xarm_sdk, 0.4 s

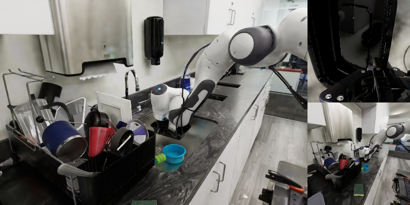R 737 -252 -65, 21 -45 -87, -5 88 -47, 9. Camera 211 556 455, 56 -76 -34, -80 -59 0
arm.set_servo_cartesian([736.7, -251.8, -65.4, -151.6, 9.4, -172.0])
arm.set_gripper_position(82)

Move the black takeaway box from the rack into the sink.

arm.set_servo_cartesian([743.3, -251.1, -101.2, -151.3, 10.5, -171.5])
arm.set_gripper_position(4)
